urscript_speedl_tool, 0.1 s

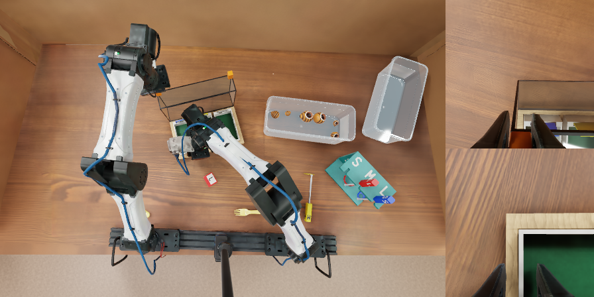R -119 816 159, -47 87 -14, -25 2 97, 21. L -210 674 343, -8 96 25, 97 1 25, 16. Camera 862, 0 98 20, 100 0 0

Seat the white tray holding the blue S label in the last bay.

speedl(in_tool([0.050, 0.033, -0.057, -0.10, 0.06, -0.06]), a=5) # right
rq_move(197) # right
speedl(in_tool([0.000, 0.000, 0.000, 0.00, 0.00, 0.00]), a=5) # left
rq_move(226) # left
